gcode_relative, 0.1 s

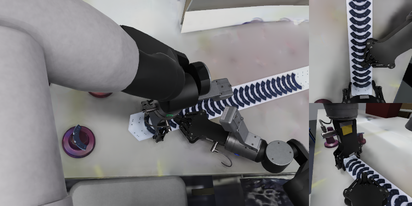R 328 -52 11, 48 77 -42, 85 -53 1, 0. L 318 18 13, 1 0 -100, -97 -26 0, 66. Camera 142 192 706, 30 -25 -92, -8 -97 24

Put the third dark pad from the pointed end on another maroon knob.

T2 G91 G1 X0.0 Y0.0 Z0.0 A0.0 B0.0 C0.0 S54.2
